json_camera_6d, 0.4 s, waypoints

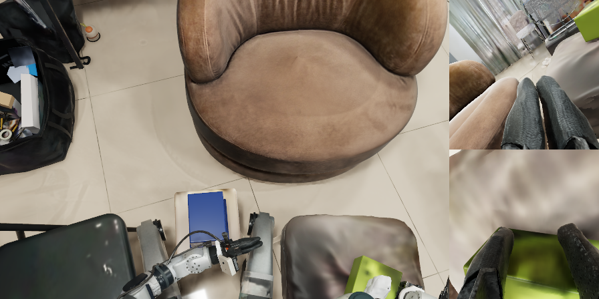R 467 388 973, 16 23 96, -38 91 -15, 37. L 87 249 987, 96 -28 1, 27 93 23, 0. Camera 1524, 1 -40 -92
{"right": {"position": [0.467, 0.388, 0.973], "rotation": [0.910, 0.342, -0.236, -0.381, 0.912, -0.148], "gripper": 0.037}, "left": {"position": [0.087, 0.249, 0.987], "rotation": [0.076, 0.215, -0.974, 0.274, 0.934, 0.228], "gripper": 0.000}}

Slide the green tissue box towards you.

{"right": {"position": [0.395, 0.370, 0.981], "rotation": [0.968, 0.239, -0.078, -0.242, 0.803, -0.545], "gripper": 0.038}, "left": {"position": [0.100, 0.244, 0.981], "rotation": [0.080, 0.124, -0.989, 0.203, 0.969, 0.138], "gripper": 0.000}}
